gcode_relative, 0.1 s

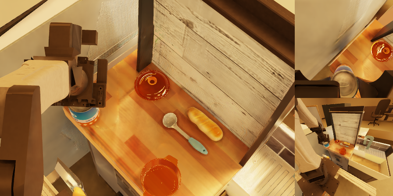R 267 264 59, 33 31 -89, 70 -72 0, 74. Camera 107 -119 806, 33 35 -88, 73 -69 0

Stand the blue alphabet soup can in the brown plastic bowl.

G91 G1 X-0.3 Y-0.3 Z-0.4
